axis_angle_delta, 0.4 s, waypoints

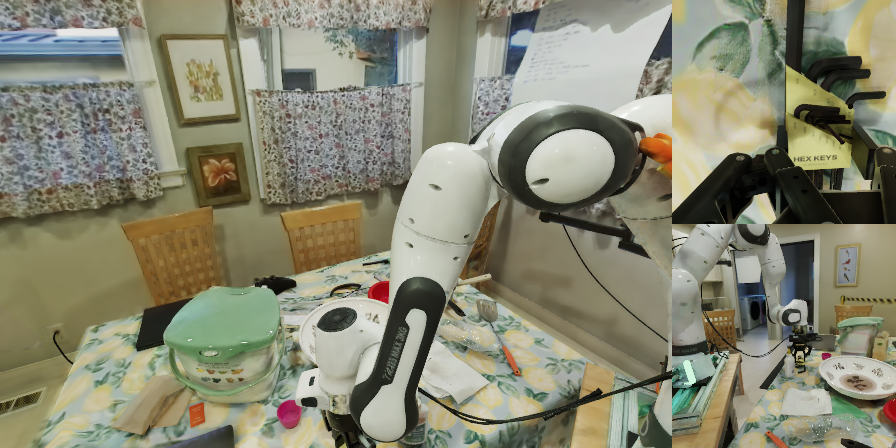R 474 219 18, 0 -1 -100, -99 16 0, 49. Camera 161 560 711, 63 -69 -36, -76 -65 -6

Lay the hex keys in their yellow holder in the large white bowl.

position: 0.4 -0.6 6.3; rotation: 0.18 -0.07 -0.98 0.6; gripper: 0.9
